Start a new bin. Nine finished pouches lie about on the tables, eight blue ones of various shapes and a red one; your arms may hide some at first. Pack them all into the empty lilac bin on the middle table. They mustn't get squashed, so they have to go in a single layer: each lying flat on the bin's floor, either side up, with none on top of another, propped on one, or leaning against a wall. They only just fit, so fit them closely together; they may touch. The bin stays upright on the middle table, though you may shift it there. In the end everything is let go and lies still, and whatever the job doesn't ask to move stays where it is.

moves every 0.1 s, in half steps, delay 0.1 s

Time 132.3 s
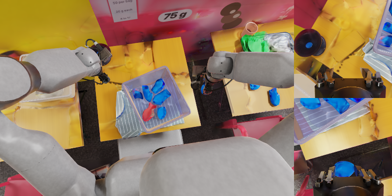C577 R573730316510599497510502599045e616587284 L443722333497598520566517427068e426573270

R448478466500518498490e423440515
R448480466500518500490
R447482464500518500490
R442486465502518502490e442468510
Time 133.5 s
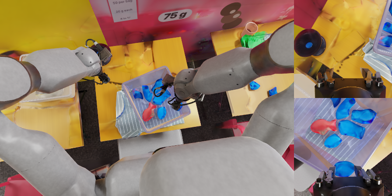C577 R538728295505600493553504585045e577573295 L443722333497598520566517427068e426573270

R445538474500514500490
R449542478500512498490
R451546479498512498490e477570545
R451546479498512498490e495582546
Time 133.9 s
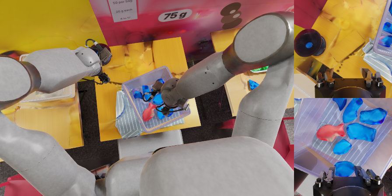C577 R527737289505600492561503579045e565581302 L443722333497598520566517427068e426573270

R449548476498512500490
R449548478498510500490
R455552479498510498490e491590533
R456554484500510498490e507602533
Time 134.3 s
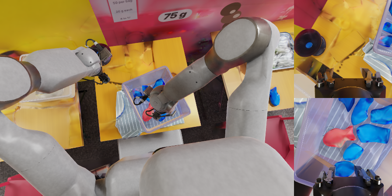C577 R518746284506599490568503573045e560596309 L443722333497598520566517427068e426573270

R462560480498508502490
R471558490498504502490
R486540496e518572513
R492534501e539576510
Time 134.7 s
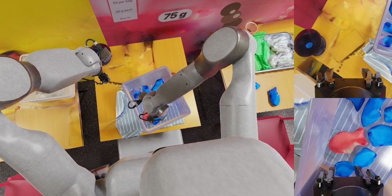C577 R512758280506599489571503570045e560613314 L443722333497598520566517427068e426573270

R493534495
R493532495
R496524501e526554500
R498520500e535556499
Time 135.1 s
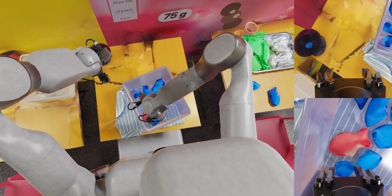C577 R511763279506599488571504570045e563623315 L443722333497598520566517427068e426573270

R497518495
R494514499
R495512503
R496514501e510526497
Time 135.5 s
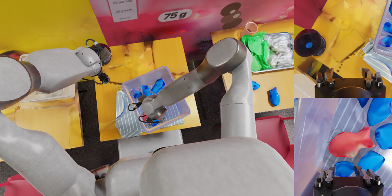C577 R511767279506599488571504570045e568631315 L443722333497598520566517427068e426573270

R498514502e510528497
R498510500
R497504504
R497500504
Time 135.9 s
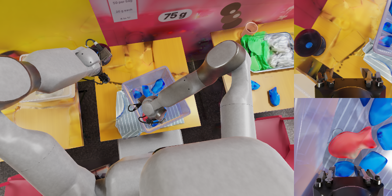C577 R511769279506599488571504570045e569635315 L443722333497598520566517427068e426573270

R497500504
R497500504
hold
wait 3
R500500500500502500515
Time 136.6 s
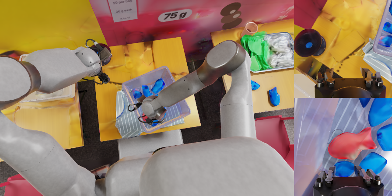C577 R511769279506599489571504570045e569635315 L443722333497598520566517427068e426573270

R500500500500502500515
R500500500500500500512
hold
hold
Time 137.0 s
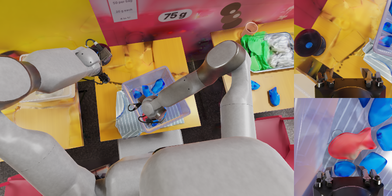C577 R511769279506599489572504570059e569634315 L443722333497598520566517427068e426573270

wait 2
R500478500
R500456500
R508428503502500500500
R520412505502502500500
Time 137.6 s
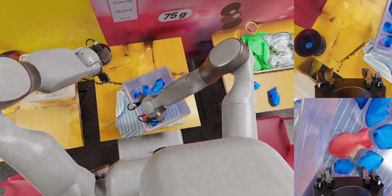C577 R512763280506599489572503569059e571630314 L443722333497598520566517427068e426573270

R539404512504504503500e581436485
R556404518506504503500e601432474
R570410518504506503500
R574414521506506503500
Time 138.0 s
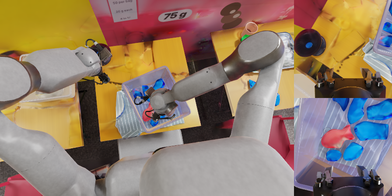C577 R521744284505600492575502566059e587617310 L443722333497598520566517427068e426573270

R585428524506508503500
R591436525504510503500
R579454524502510502500e588446426
R562470521502506502500e557454440
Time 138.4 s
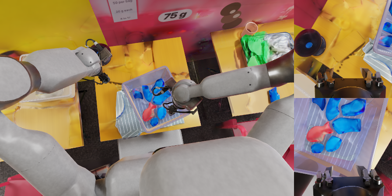C577 R537731289503600495578501562059e609606298 L443722333497598520566517427068e426573270

R562480521504506501500
R562484519502508500500
R562492517500506500500e547482442
R563498523502506502500e538478445
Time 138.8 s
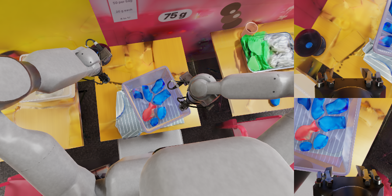C577 R551726295502600497582501558059e623600284 L443722333497598520566517427068e426573270

R567502528502508502500
R565508526500510502500
R567512528500508500500e498458471
R571516528502508500500e499466476
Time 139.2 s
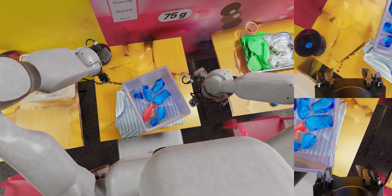C577 R564727300499600497584502554059e628594275 L443722333497598520566517427068e426573270

R568516530502508500500
R565518526500508500500
R563520527500508502500e502490486
R565522528500508502500e497488493
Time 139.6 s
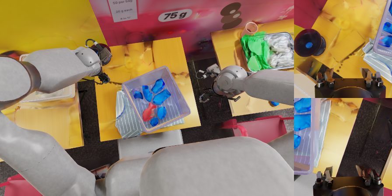C577 R577731305498600498587503550059e630591270 L443722333497598520566517427068e426573270

R568522532502508500500
R564522530500508500500
R563522527500508502500e488490510
R564524530500506502500e477482521
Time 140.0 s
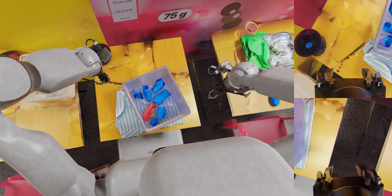C577 R589736311496600498589504546059e631591268 L443722333497598520566517427068e426573270

R571524528500506498500
R567524528500508500500
R563522525500508502500e485498522
R569522526500508500500e475492531
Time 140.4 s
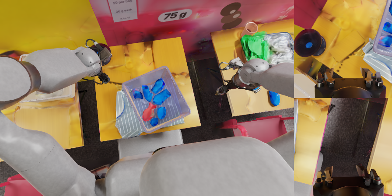C577 R602740317495600498591506542059e629591271 L443722333497598520566517427068e426573270

R573522525500508498500
R572522522500508500500
R570520520502508502500e487508522
R572520521502508502500e482506528
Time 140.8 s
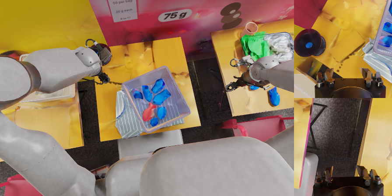C577 R615745322493600499593507537059e627592275 L443722333497598520566517427068e426573270

R577518515500508500500
R577518513502508500500
R575516513504508501500
R574514509504510501500e503520508
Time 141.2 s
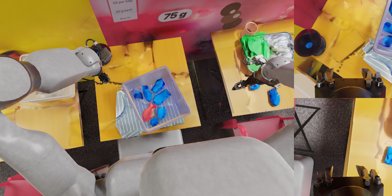C577 R629748325492600501594508532059e627595278 L443722333497598520566517427068e426573270

R574512509504510501500e501520510
R578512503502508498500
R578512503504510501500
R577510501504510501500
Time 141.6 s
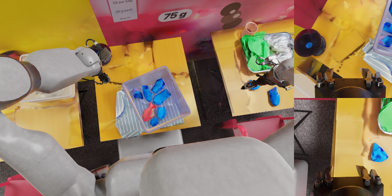C577 R642750327491600504596508527059e628599278 L443722333497598520566517427068e426573270

R577508501506510499500
R575506501506510499500
R574506494506510501500
R574504494508510499500
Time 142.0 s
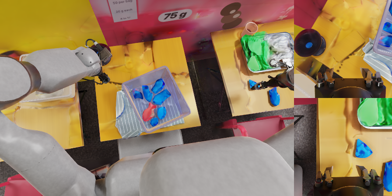C577 R658753326490599509598508519059e633605275 L443722333497598520566517427068e426573270

R573504496508510499500
R572506492508510499500
R574508493510510497500e528532464
R570510490512512498500e528534462
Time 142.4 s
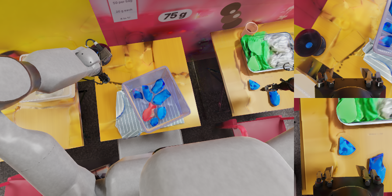C577 R673754325492598515599506512059e637611270 L443722333497598520566517427068e426573270

R568512490512512498500
R566516487512512498500
R567518485513512496500
R561524481513512496500
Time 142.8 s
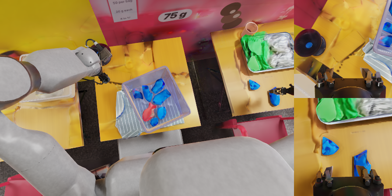C577 R687757323495597525600504504059e641618264 L443722333497598520566517427068e426573270

R549524485511510495500
R540520486508508497500
R521510495504504499500
R515514494502502498500
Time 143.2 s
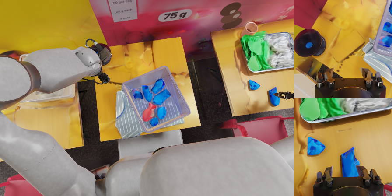C577 R696761320499595532600501498059e643624262 L443722333497598520566517427068e426573270

R512518500504502499500
R513518494502502498500
R510514497
R506512501502502500500
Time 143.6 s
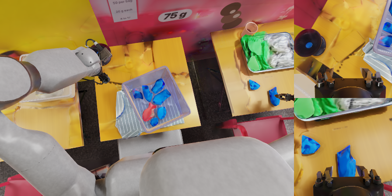C577 R699764319501594534600500496059e642627263 L443722333497598520566517427068e426573270

R506510499
R507510497502502498500
R508510501
R502510500
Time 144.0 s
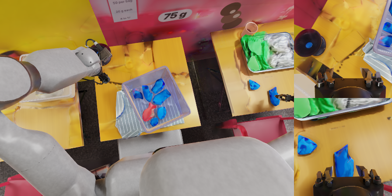C577 R700766319502593536600500494059e642630264 L443722333497598520566517427068e426573270

R502504500
R500502502
hold
R497500504
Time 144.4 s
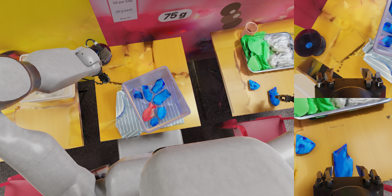C577 R701767319503593535600500494059e641632265 L443722333497598520566517427068e426573270

hold
hold
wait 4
R499518504500500500524
R499534506500498500524
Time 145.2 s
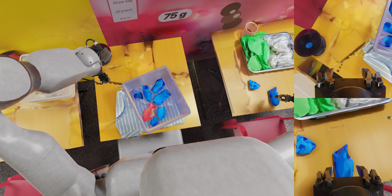C577 R701767319502593536600500494059e641632265 L443722333497598520566517427068e426573270

R497536504500498500516
R502524498499500496500
R503514490495498495500
R505504491e488508516
